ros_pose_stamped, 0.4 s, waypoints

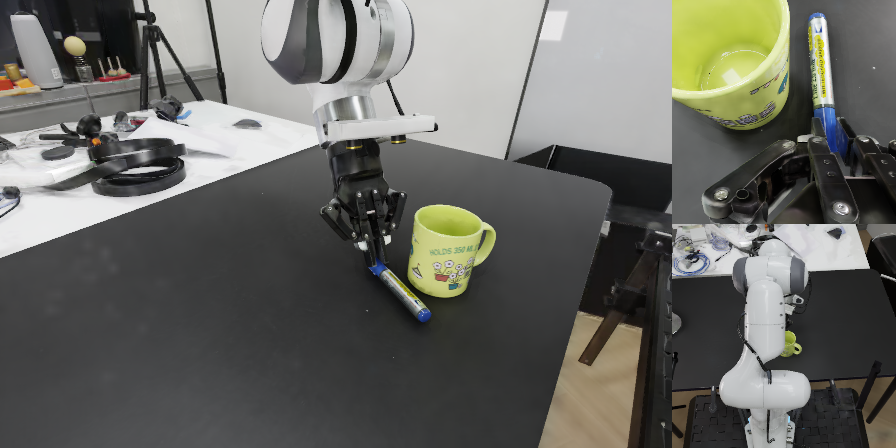R 469 -43 25, -51 25 -82, 44 90 -1, 16. Camera 250 323 323, 54 -67 -50, -77 -64 2
pose: {position: {x: 0.4695, y: -0.0427, z: 0.0251}, orientation: {x: -0.218, y: -0.929, z: -0.066, w: 0.292}}
gripper: {position: 0.0157}

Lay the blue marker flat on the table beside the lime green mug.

pose: {position: {x: 0.4612, y: 0.0123, z: 0.0602}, orientation: {x: -0.216, y: -0.930, z: -0.068, w: 0.288}}
gripper: {position: 0.0000}
